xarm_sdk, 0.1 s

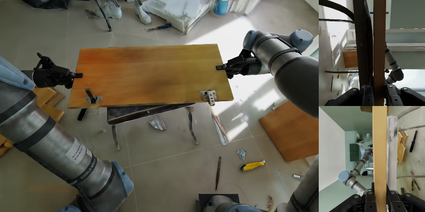R 565 -263 470, -11 99 0, 0 0 -100, 19. L 522 327 467, 6 -100 0, 0 0 100, 19. Camera 104 2 1027, 45 -1 -89, 0 -100 1
right.set_servo_cartesian([565.3, -263.1, 470.5, -90.2, 0.3, 6.2])
right.set_gripper_position(181)
left.set_servo_cartesian([522.1, 327.1, 467.3, 90.1, 0.1, 3.4])
left.set_gripper_position(181)

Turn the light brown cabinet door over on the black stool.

right.set_servo_cartesian([565.5, -263.2, 486.9, -89.9, 4.0, 6.2])
right.set_gripper_position(1)
left.set_servo_cartesian([522.1, 327.0, 485.1, 90.2, 3.8, 3.4])
left.set_gripper_position(1)
